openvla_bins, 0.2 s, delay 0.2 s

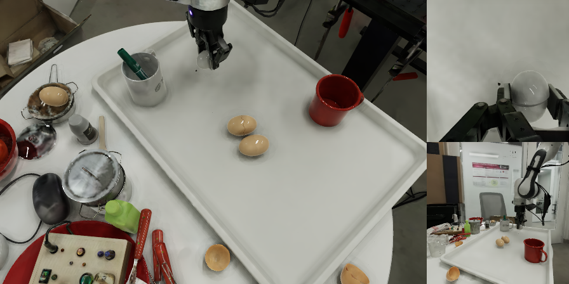R -12 -189 690, 0 44 90, 57 74 -36, 41. Camera 596, 0 -45 -89

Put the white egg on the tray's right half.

128 131 134 128 128 128 4
